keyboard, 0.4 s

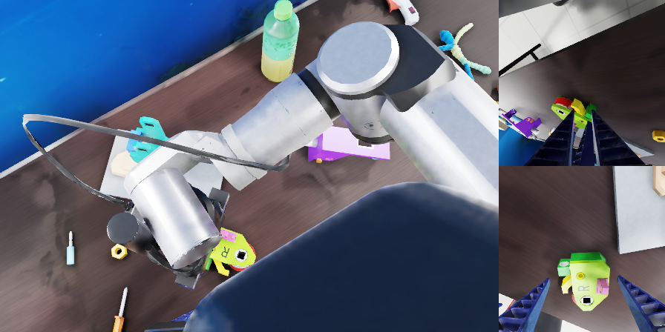R -70 824 110, 1 100 0, 34 0 94, 93. L -74 805 -5, 28 89 36, -94 33 -7, 25. Camera 878, 0 96 29, 100 0 0

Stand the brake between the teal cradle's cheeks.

R> d1 f13 L> x1
